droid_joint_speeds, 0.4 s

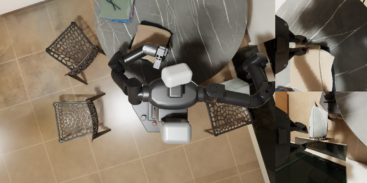R joints -72 -102 98 -110 -26 76 49, 118 -659 118, -34 -21 -92, 40 -91 6, 37. L joints -39 32 -60 -112 -56 -45 -84, 338 13 83, 21 -16 -96, 34 94 -8, 10. Camera 37 180 2004, -2 2 -100, 0 -100 -2

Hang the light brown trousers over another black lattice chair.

[0.00, 0.00, 0.00, 0.00, 0.00, 0.00, 0.00, 0.59, -0.05, 0.04, 0.04, -0.07, 0.14, 0.00, -0.09, 1.00]
